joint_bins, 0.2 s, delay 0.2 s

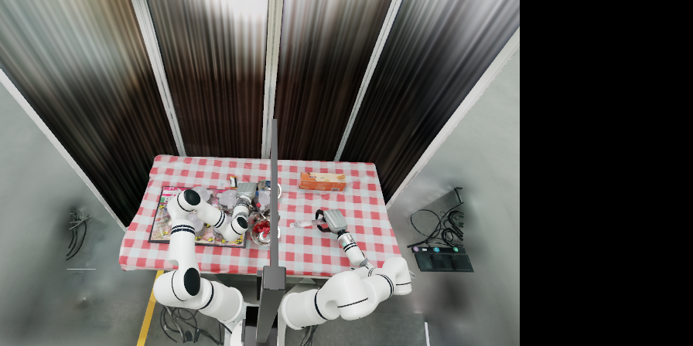R joints 24 -95 12 -59 -98 62 14, 415 -227 74, 7 74 -67, 89 26 38, 24, tips -22 100 109, -39 121 136, -35 88 77, -47 85 61, -66 89 51. L joints -80 -89 -18 -97 -11 72 41, 467 50 144, 2 -53 -85, 100 5 0, 93, tips 9 76 135, 22 155 141, 29 86 94, 42 85 73, 60 88 60. Camera -195 20 1352, 56 2 -83, 7 -100 2

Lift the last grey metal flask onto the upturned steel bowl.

128 128 128 128 128 128 128 0 128 128 128 128 128 128 128 128 128 128 128 128 128 128 128 132 112 132 147 142 120 125 169 128 128 128 128 128 128 128 128 128 128 128 128 128 128 128
